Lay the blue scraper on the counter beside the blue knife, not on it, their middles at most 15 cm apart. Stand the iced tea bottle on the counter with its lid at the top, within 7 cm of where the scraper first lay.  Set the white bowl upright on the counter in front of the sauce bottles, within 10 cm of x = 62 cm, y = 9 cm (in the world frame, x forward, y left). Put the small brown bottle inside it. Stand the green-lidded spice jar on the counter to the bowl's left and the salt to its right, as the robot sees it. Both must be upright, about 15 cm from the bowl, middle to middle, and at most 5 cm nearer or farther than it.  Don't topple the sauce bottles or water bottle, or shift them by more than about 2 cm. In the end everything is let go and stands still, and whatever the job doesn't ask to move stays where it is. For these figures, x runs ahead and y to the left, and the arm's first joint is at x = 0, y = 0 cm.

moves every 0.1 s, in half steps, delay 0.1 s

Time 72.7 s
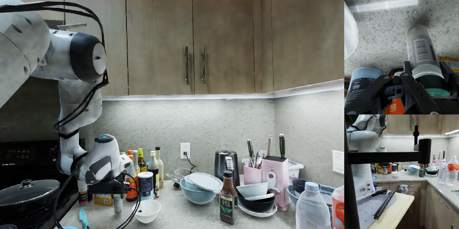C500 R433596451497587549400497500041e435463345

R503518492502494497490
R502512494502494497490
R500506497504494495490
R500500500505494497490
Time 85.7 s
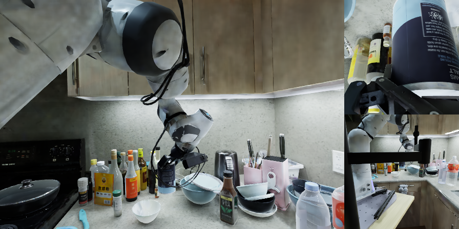C500 R490564451452574547430501429084e479464323

R555514421497492500490
R545528421497492500490
R535544421497492500490
R525554423497490500490
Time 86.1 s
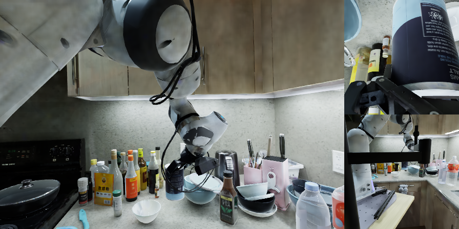C500 R501568440451574546432501426084e483464317

R508568432497490500490
R499574443497492500490
R490574454497492500490
R492558468
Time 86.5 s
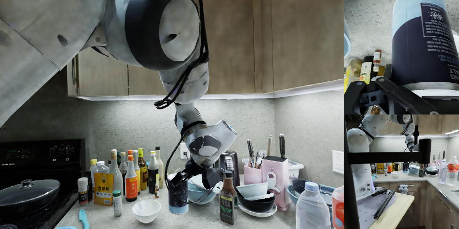C500 R503577429449574543436501423084e486465315

R496552482
R502546491
R504542495
R504540495
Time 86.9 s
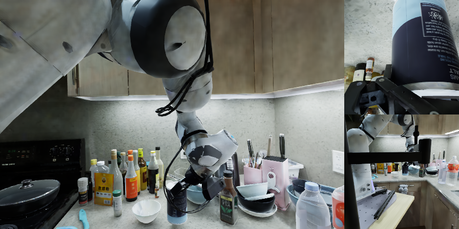C500 R502583427447574542437500422084e488467315

R502538497
R504530498
R504528498
R504528501
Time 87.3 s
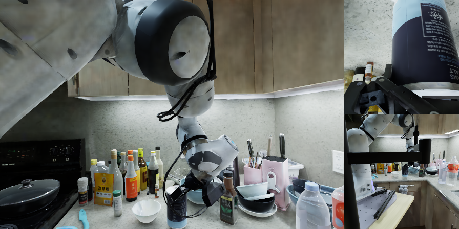C500 R502588426447573543437500422084e489469315

R504528501
R504530501
R504524501
R505520504
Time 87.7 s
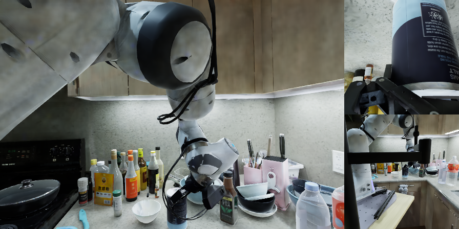C500 R501590426447573543437500422084e490470315

R505514504
R505512504
R505512504498498496514
R505512504
